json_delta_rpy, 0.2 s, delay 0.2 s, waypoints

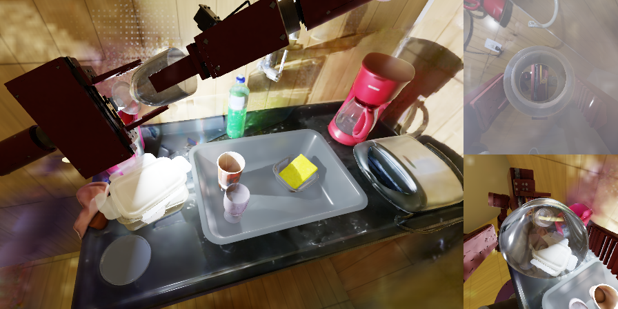R 528 24 360, 17 84 -52, 90 -35 -27, 89. L 533 71 333, 20 -91 35, 41 41 82, 65. Base. Head -9 49. Camera 221 -4 529, 65 -14 -75, -13 -99 7

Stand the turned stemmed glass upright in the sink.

{"right": {"position": {"x": 1.4, "y": 2.2, "z": -3.5}, "rotation": {"roll": -0.1, "pitch": -0.1, "yaw": 0.0}, "grip": 0.57}, "left": {"position": {"x": -0.4, "y": 0.1, "z": -2.8}, "rotation": {"roll": 0.0, "pitch": 0.1, "yaw": 0.0}, "grip": 0.54}, "head": {"pan": 0.1, "tilt": 0.0}}
